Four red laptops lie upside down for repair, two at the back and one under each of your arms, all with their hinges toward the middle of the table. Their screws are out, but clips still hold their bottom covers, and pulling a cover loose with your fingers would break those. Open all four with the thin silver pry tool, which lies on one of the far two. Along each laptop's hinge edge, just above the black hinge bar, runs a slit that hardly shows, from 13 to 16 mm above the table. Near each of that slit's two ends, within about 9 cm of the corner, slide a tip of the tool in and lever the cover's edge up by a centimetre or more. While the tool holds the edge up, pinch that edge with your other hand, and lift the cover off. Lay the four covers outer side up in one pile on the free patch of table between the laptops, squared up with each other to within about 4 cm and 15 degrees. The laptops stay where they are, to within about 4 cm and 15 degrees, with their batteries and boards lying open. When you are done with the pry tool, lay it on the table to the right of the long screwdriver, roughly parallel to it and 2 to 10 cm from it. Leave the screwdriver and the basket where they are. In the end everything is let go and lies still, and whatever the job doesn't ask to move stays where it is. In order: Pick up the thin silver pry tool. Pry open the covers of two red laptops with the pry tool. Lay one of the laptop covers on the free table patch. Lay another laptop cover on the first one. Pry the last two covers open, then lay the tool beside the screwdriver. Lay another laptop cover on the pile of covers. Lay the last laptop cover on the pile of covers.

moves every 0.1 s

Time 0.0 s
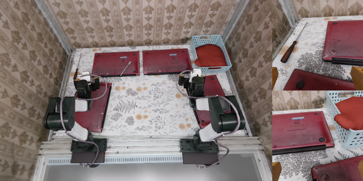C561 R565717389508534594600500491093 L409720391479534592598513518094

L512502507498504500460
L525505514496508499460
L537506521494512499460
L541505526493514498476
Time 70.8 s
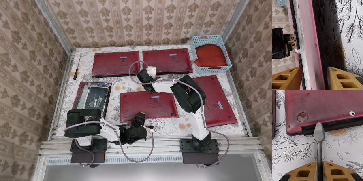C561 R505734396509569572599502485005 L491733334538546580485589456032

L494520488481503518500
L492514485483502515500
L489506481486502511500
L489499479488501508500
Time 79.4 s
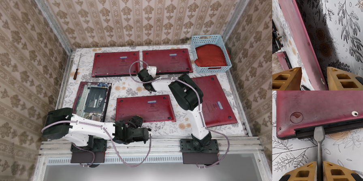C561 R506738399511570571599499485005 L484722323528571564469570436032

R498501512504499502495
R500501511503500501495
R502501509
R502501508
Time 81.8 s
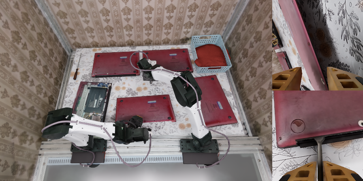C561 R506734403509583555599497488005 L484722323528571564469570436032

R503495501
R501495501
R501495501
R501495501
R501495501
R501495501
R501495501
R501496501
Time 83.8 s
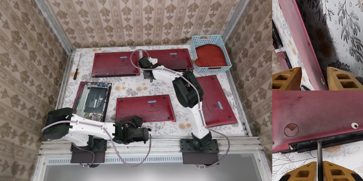C561 R508729404512580559599496484005 L484722323528571564469570436032

R495511497497498502495
R494514496496498502495
R493515496496498502495
R494515496496498502495
R494514496496498502495
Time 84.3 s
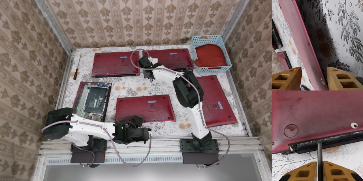C561 R508729405513580559599496484005 L484722323528571564469570436032

R494514496496498502495
R495513496496498502495
R496513497497498501495
R498512498
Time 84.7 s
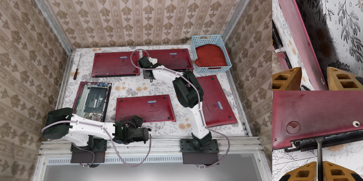C561 R507730404510581558599498485005 L484722323528571564469570436032

R499510498
R500507498
R501503498
R501501499
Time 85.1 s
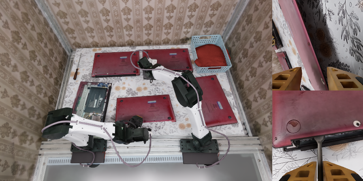C561 R506732404509582557599498486005 L484722323528571564469570436032

R501502498
R501502498
R502502498
R502502498
R502502498
hold
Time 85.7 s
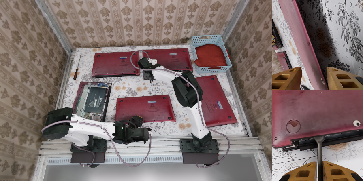C561 R507732404510582557599498486005 L484722323528571564469570436032

hold
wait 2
R500501500502500499495
R500503500504500499495
R500506500508501499495
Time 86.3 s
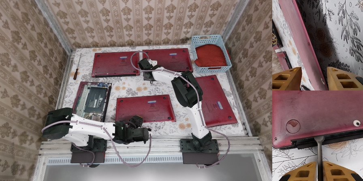C561 R507734403510582557599498486005 L484722323528571564469570436032

R501505502511501500495
R499502504514501500495
R500503503513501500495
R500504502512500501495
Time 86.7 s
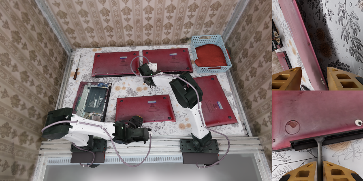C561 R507738403511574567599499485005 L484722323528571564469570436032

R500506501512500501495
R500506500510500500495
R500506500507500500495
R500504499504499500495
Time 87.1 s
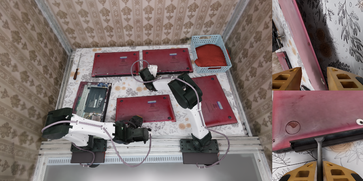C561 R507740404510566574599502485005 L484722323528571564469570436032

R501504499
R501503497
R501503495
R500502491
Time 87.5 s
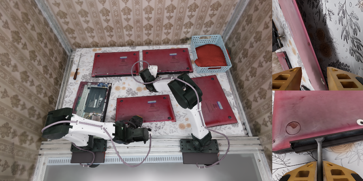C561 R507740404509565576599503485005 L484722323528571564469570436032

R500501486
R499500480
R498500475498500498495
R498497471496500498495
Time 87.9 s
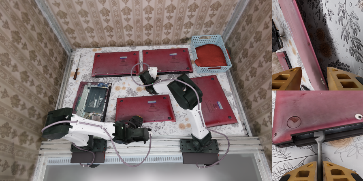C561 R506740401509563577599503486005 L484722323528571564469570436032

R498495470495500498495
R503488472494501499495
R508482475493502499495
R522476483493505499495
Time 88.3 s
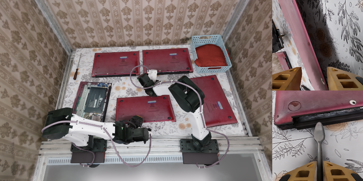C561 R507739394510566574599500486005 L484722323528571564469570436032

R532471491494507500495
R531475495496506501495
R540483499495507500495
R545490500495508500495
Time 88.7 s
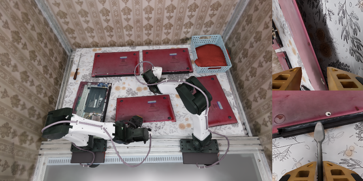C561 R515733395515568572598500480005 L484722323528571564469570436032

R549493500494508500495
R535491499495505500495
R533489500496504500495
R533489501496504501495
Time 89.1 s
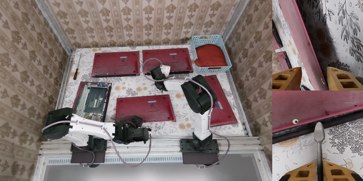C561 R527733396520571568596498473005 L484722323528571564469570436032

R542490502496505501495
R535490501496504500495
R532490500496504500495
R527490499496503500495
